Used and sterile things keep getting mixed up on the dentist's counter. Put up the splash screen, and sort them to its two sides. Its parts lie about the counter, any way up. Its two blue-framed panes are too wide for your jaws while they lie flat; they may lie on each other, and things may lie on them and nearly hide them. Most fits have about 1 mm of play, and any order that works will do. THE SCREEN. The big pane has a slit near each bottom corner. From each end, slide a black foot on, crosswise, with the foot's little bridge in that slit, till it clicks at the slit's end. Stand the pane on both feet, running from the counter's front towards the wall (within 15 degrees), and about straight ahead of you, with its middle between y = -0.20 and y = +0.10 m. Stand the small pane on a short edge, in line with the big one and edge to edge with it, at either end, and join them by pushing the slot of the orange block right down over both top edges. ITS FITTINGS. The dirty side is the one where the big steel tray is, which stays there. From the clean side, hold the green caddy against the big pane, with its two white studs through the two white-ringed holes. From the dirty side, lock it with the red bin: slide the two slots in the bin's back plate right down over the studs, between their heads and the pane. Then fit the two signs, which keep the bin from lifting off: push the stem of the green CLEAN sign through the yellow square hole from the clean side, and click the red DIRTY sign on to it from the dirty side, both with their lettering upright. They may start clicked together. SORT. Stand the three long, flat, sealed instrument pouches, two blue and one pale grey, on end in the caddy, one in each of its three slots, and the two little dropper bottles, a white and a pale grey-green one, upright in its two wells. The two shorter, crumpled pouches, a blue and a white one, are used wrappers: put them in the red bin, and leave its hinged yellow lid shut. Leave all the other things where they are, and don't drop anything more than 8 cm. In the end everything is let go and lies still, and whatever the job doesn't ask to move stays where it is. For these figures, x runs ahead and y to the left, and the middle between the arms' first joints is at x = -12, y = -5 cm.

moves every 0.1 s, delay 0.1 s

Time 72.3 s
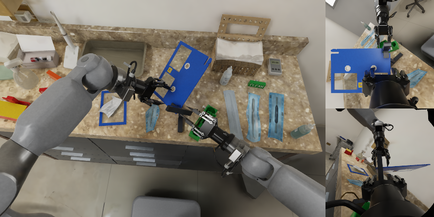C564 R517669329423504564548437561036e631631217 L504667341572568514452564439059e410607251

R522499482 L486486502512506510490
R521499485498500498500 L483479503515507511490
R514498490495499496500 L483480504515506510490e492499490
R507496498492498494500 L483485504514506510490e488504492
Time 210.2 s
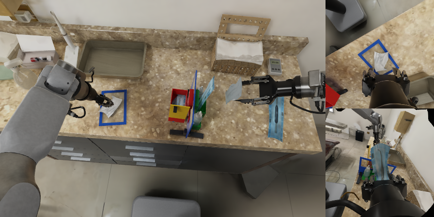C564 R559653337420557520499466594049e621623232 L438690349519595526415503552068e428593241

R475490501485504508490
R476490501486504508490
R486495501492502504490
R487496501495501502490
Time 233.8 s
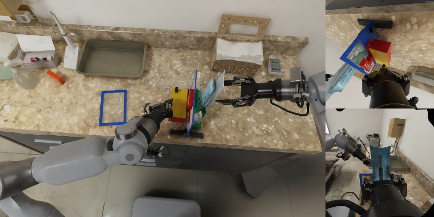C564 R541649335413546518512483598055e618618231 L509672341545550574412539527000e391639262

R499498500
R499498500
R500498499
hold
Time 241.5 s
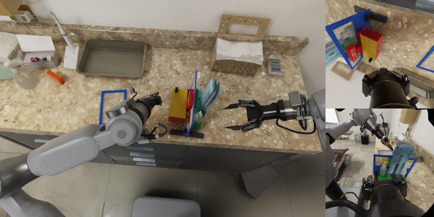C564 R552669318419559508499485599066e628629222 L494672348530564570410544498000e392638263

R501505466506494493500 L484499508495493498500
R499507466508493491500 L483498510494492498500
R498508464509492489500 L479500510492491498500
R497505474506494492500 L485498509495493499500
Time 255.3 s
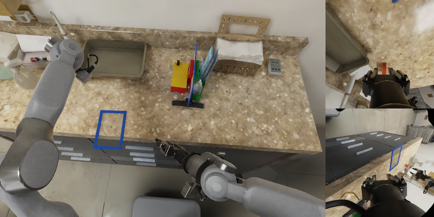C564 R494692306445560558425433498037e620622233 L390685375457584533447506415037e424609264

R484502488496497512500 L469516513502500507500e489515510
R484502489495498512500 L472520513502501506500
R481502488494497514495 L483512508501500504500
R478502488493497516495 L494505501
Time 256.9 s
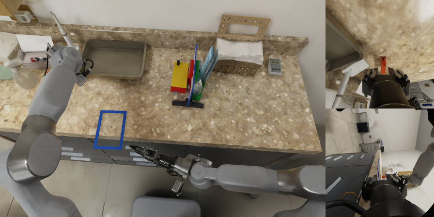C564 R464703302408509539491400501029e616656262 L378691381448578536446503416037e422615268

R496507503501499503500
R496506503501499503500
R496507503500500503500
R496506502500500503500
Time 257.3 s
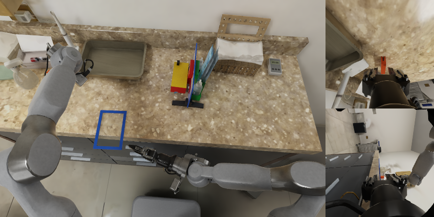C564 R462705303408503538496400499029e613660265 L378691381448578536446503416037e422615268

R499503502
hold
hold
hold
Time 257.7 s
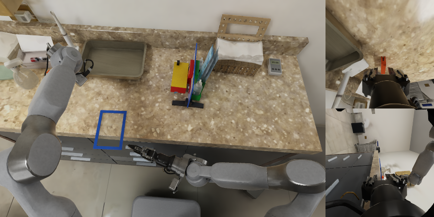C564 R462706303408502538498400499029e612662266 L378691381448578536446503416037e422615269

R490499504 L491512503
R482499507 L485520506
R481499507 L482523505
R489499506 L488514504
R491500504 L491511504
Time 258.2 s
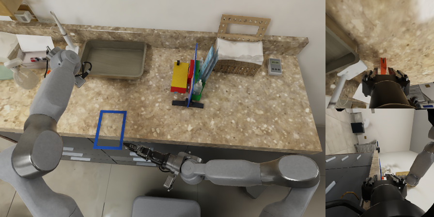C564 R456706305407501538498400499029e607663270 L374698383448578536446503416037e421619271

R491500504 L491510504
R491500503 L491511503e492509503
R493500504 L492508503e493507502
R493500503 L497505502501500499463
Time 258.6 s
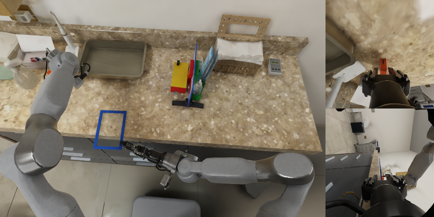C564 R453706307407501538498400499029e604664272 L370702385448578535446502416037e419622273

R493500503 L500501501501501499463
R493500503 L500500500500501500474
R493500503 L500499500500500500481
R494500503 L500499500500500500481
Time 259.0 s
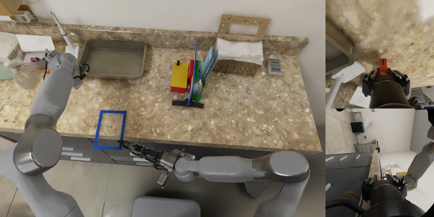C564 R450706308407501538498400499029e602664274 L370702385449578536446503416020e418623273

R497500501501500500471 L501499500500500500481
R499500501501500500471
R499500500500500500482
hold
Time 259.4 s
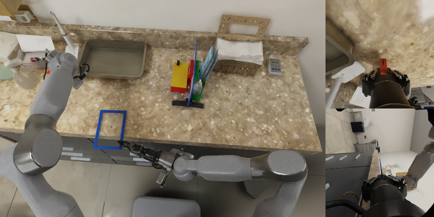C564 R449706309407501538498400498004e601664275 L370702385449578536446503416020e418623273

hold
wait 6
R501486505 L500488500
R501472509 L500476500
R505458511500502503498 L503468502501502500490
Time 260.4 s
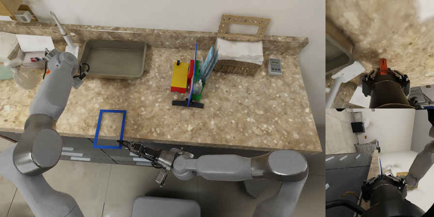C564 R449705309407502538497400500004e601664275 L370702384448578535446503416020e418623273

R508457509498504504498 L507469501
R511461504495505505498 L513476499500504500490
R513462501495506507498 L519481499500506500490e495488487
R514465500495507507498 L521484497500507500490e494488485
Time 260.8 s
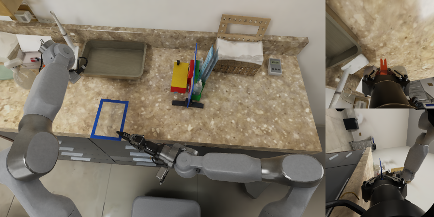C564 R451688313410499543503400503004e606658271 L373690385450578537443503418020e419618270

R509477499497504505498 L514492498500505499490
R510476498496504505498 L516490498500506500490
R514472501493506507498 L522488496500507500490
R513467499494506507498 L524485496500508500490
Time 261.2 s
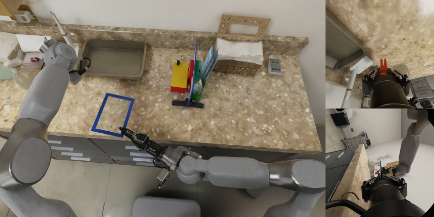C564 R457676314415495552513401511004e610658267 L381684383453578542436503423020e418613264

R515471500492508507498 L529482496500510500490
R518471500490509508498 L534479495500511500490
R517476499489508508498 L536477495500511500490e494489482
R515482499489508508498 L534479495500511500490e492493484
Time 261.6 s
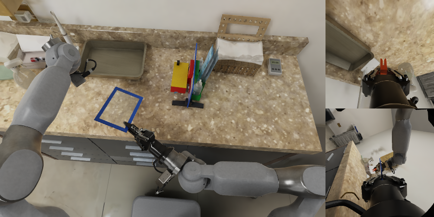C564 R464665315422494563526406522004e613658264 L392676381459578548426503433020e418608258

R511488499492506505498 L524487496500508499490
R510491498492505505498e500488498 L524488496500507500490
R513491501490507506498e499484498 L528486495500508500490
R510492500493506504498 L525488496500507500490
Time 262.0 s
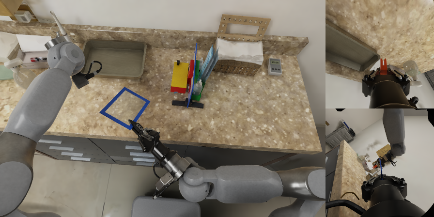C564 R468661316429497570535412532004e614659264 L401671379465578552419503441020e416605253

R508493498492505504498 L525488496501507500490e494498491
R511495499489507505498e497488500 L530488494500509500490e492499491
R508494499492505505498e497480498 L526490495500507500490
R508494499492505504498 L525490495500507500490
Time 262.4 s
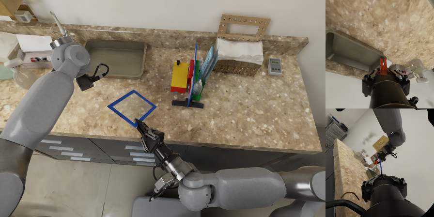C564 R474659317437504578546421541004e613655264 L414665377471578556413503452020e415603249

R512499501489507505498 L529491493500508500490
R508495499492505505498e498483497 L526491495500507500490
R509498500492505504498e498475494 L526492494500507500490e495501496
R513496502491508505498 L530493492500507500490e493502496
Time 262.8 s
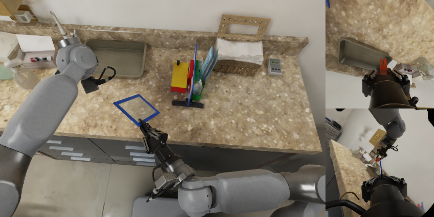C564 R478659317443512582555431548004e612650263 L424661375477578558408502460020e415601246

R510496501493506505498 L527494493500506500490
R509495500493506505498e498476491 L527495493500507500490
R514498502491508506498e498467487 L530495491500507500490
R512494502495507504498 L527496493500506500490
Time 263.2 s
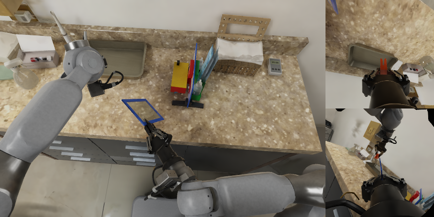C564 R483659317451519585564442550004e611642261 L435659371482578560405502468020e414601245

R513497503495508505498 L528497492500506500490e497502500
R515497503493509507498e497479490 L531498491500507500490e495503501
R512497503495507505498e498476487 L528499493500506500490
R515494504497509505498 L527500492499506500490
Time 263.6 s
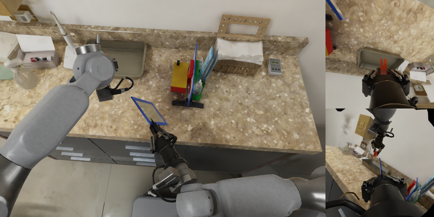C564 R488659318459524588574452548004e610634258 L446657368487577562403502477020e414601244

R519499504495511507498 L531500490499506500490
R514497503496508506498e496484491 L528498491500506500490
R516498503498510506498e494478489 L529499491500506500490e497503503
R521497504499513507498 L531499490500506500490e496505505
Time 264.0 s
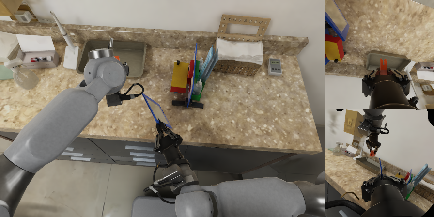C564 R494659318467527590582461542004e609629256 L456656365491578562401502484020e415600243

R516500502499510505498 L529500492500506500490
R517501502499510505498e491478489 L528500492500506500490
R521502502499512507498e489472485 L531500491500507500490
R518500502500510505498 L528500491500506500490
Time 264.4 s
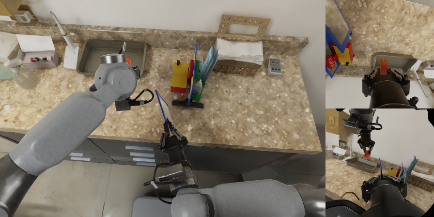C564 R502660320480527594591470528004e605622253 L467655361496577563400502491020e415600244

R517503502498510506498 L527499491500505500490e501503507
R521505503497512508498e490482489 L532499490499506500490e501504509
R517503503499510507498e490477483 L529501492499506499490
R518501504499510507498 L527501492500506500490
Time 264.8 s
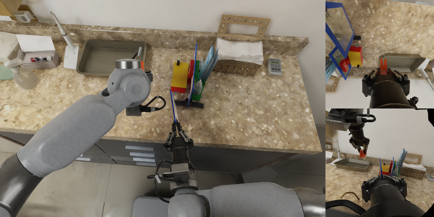C564 R511662320494528596597481512004e601615250 L480654357502577563400502501020e417600246

R519506503498510508498 L527500491500506500490
R517506503498509507498e494486488 L528500491499506500490
R509504502498505504498e492480481 L515500495499503500490e500504508
R508498503500504503498 L512500497500502500490e498505508
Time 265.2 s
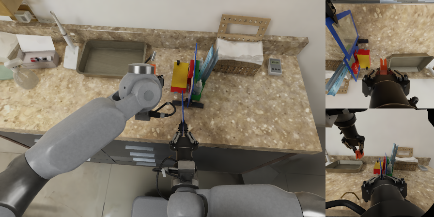C564 R518665320503532595600491500004e599610246 L490654353506578563400501508020e419600247

R510501503499505504498 L513501497500503499490
R510503503499505504498e495489488 L513500497
R508502503499504504498e493486485 L511501497500502500490
R507499502500503502498 L510501498
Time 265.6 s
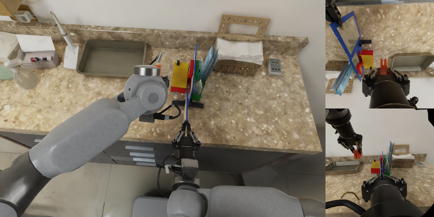C564 R521666321506534594600495495004e597606242 L494653352508577563401502511020e419601249

R506500502500503502498 L508501498499502500490
R505501502500503503498 L508501498e499504506
R505501502500503503498e496493493 L507501499500501499490e498505506
R505502502499503502498e495492491 L507501499500502499490
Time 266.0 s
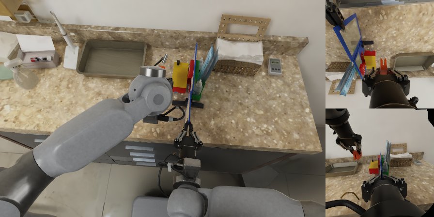C564 R523667321509534593600499491004e596604240 L498653351509578562401501513020e421601250

R503498502 L503501499
R501498502 L501502500
R501498502 L500502500
R501498502
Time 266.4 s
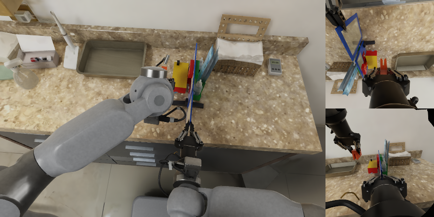C564 R524667321511535593599499489004e595602238 L499653351510578562401501515020e421601250

R501498502
R500498502
R500498501
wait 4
R501504505 L513500499
R501508509 L526500498
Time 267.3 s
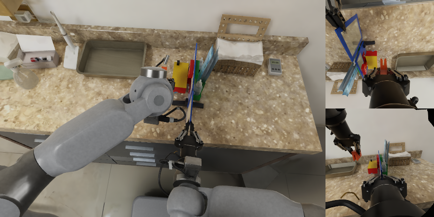C564 R524667322511535593599500489004e595602238 L500653351511578562401502515020e421601251

R502511509 L534500496
R501510508500501500498 L532499497e521502515
R501507507 L532499497e520504517
R500504505 L533500497
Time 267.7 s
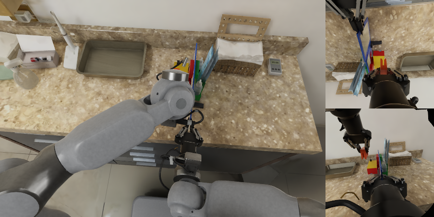C564 R525670325511534593599500488004e594603241 L512654349510578562401501515020e430600254

R500502503 L521499498
L516498499
Re497497497 L516499500
Re497496497 L518500498e513503509
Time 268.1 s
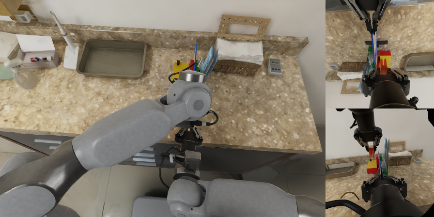C564 R525670326511535593599500488004e594603241 L520653348511578562401502515020e435600257

L513499499e509504509
L511501500
L509502500
L507503500
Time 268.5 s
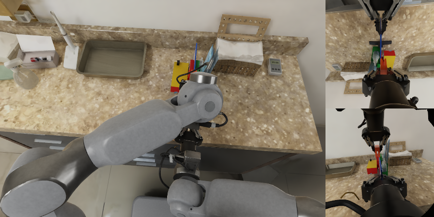C564 R525671326511535593599500488004e593603241 L526654347511578562401502515020e440601259

L505502500
L503504500
L501506500
L500507500
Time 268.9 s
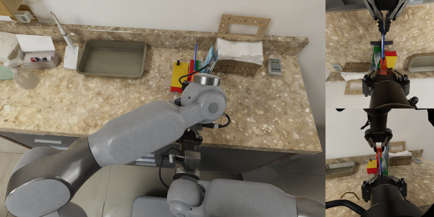C564 R525671326511535593599500488004e593603241 L528655347511578562401502515020e441601260

L500505500
L499502501
hold
hold
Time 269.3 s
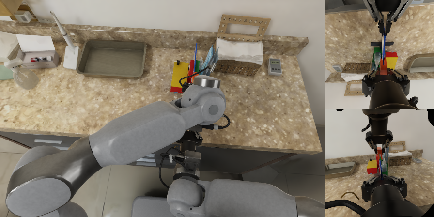C564 R525671326511535593599500488004e593603241 L528657347511578562401502515020e441602260

L499502501
L499504500500499501490
L499507500
L500508500
L500506500
L500506499
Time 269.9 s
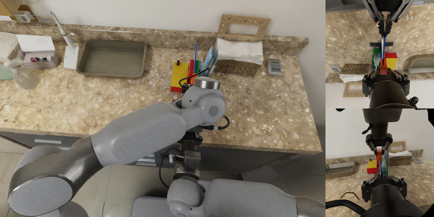C564 R525671326511535593599500488004e593603241 L528659347510578562401501514020e442602261

L500507500
L500506500
L500506500
L500507500
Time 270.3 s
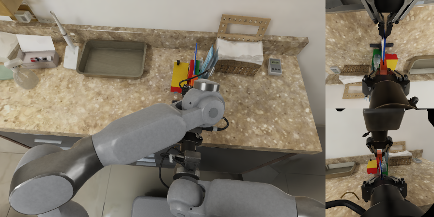C564 R525671326511535593599500488004e593603241 L528661347510578562401501514020e441602261

L500506499e498505506
L500506499e498506507
L500506499
L500506499
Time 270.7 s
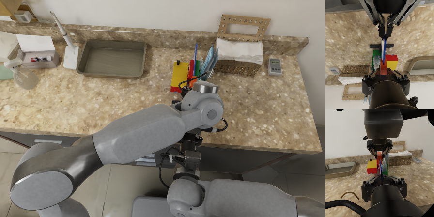C564 R525671326511535593599500488004e593603241 L528663347510578562401501514020e441604263

L500505500
L500506500
L500506500
L500504499
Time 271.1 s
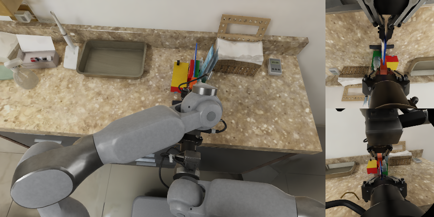C564 R525671326511535593599500488004e593603241 L528665347510578562401501514020e440604264

L500503499
L500503499
L500503499
L500503499
L500503499
L500503499
L500500500
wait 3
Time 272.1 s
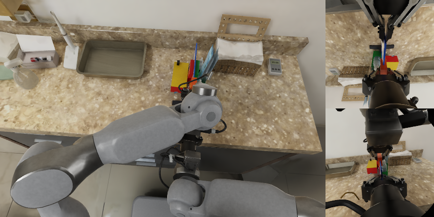C564 R525671326511535593599500488004e593603241 L528665347510578562401501514020e440604264

R500499500500500500515 L500500500500500500515
R500499500500500500515 L500500500500500500515
R500501499500500500512 L500500500500500500513
R500503498
R500503498
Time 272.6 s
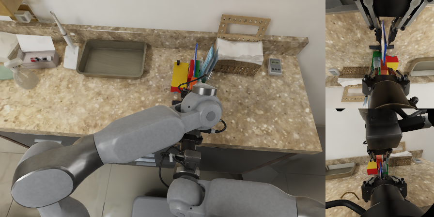C564 R525670327512534593599501487017e593602240 L528666347510578562401501514034e440604264

R500502498
R500502499
hold
hold
